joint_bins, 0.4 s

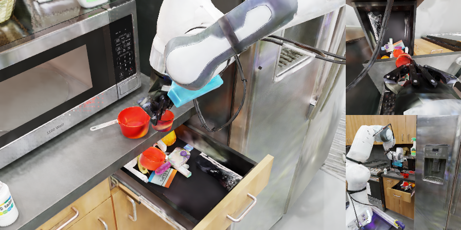R joints -1 30 14 -105 -5 146 11, 681 156 119, 18 11 -98, -5 99 10, 6. Camera 101 603 720, 59 -51 -63, -66 -75 0

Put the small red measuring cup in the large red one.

131 153 126 172 127 108 126 1
